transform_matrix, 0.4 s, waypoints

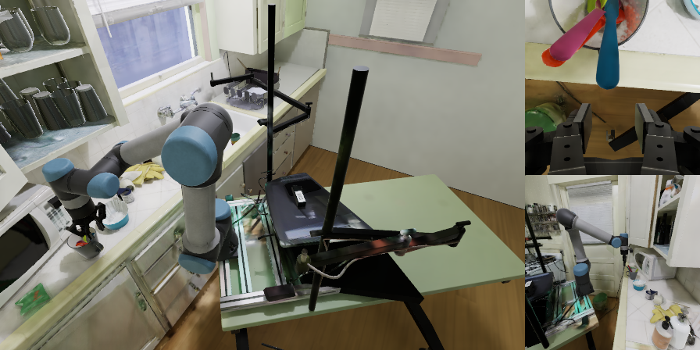R 423 -19 176, 3 -1 -100, -57 -82 -1, 34. Camera -62 674 954, -13 -75 -65, -99 17 0
matrix: 0.819 -0.573 0.027 0.423 -0.573 -0.819 -0.012 -0.019 0.029 -0.006 -1.000 0.176; gripper: 0.034

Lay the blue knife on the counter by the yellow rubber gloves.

matrix: 0.791 -0.600 -0.122 0.455 -0.593 -0.800 0.090 -0.035 -0.152 0.001 -0.988 0.198; gripper: 0.029
